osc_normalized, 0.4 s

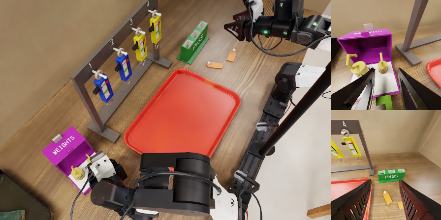R 263 -278 245, 93 -11 -35, -12 -99 1, 57. L 416 316 58, 89 -31 -34, -34 -94 -2, 47. Camera 110 415 794, 26 -44 -86, -86 -51 0

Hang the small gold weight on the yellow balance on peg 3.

[0.000, 0.000, 0.000, 0.000, 0.000, 0.000, -0.23, 0.112, -0.033, -0.057, 0.007, 0.006, 0.025, 0.01]
